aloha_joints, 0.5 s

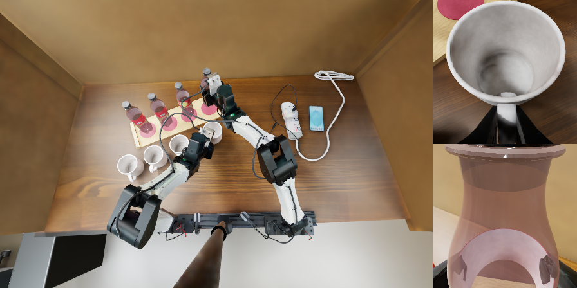R joints 30 136 104 20 -1 0, 594 100 190, 83 51 -21, 52 -85 0, 59. L joints -24 88 38 5 -2 -2, 358 97 76, 66 -25 -71, -35 -94 1, 13. Camera 56 25 879, 34 4 -94, 1 -100 -4
[-0.417, 1.537, 0.668, 0.081, -0.040, -0.033, 0.14, 0.527, 2.367, 1.814, 0.344, -0.020, 0.004, 0.63]

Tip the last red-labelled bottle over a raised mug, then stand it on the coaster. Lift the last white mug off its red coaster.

[-0.420, 1.537, 0.663, 0.085, -0.050, -0.036, 0.00, 0.534, 2.415, 1.799, 0.372, 0.000, 0.001, 0.19]
